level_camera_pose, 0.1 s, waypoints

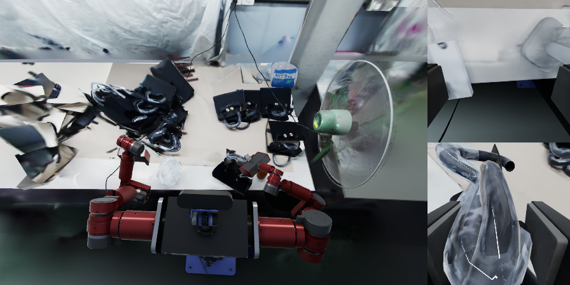R 171 1200 511, -46 72 52, 75 0 66, 39. L -434 1221 509, 2 100 2, 100 -2 -7, 78. Camera 1424, 0 89 46, 100 0 0
R543800378454572552575500566039 L391805377502600502600498493078

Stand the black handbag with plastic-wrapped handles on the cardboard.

R543800378454572552575501566000
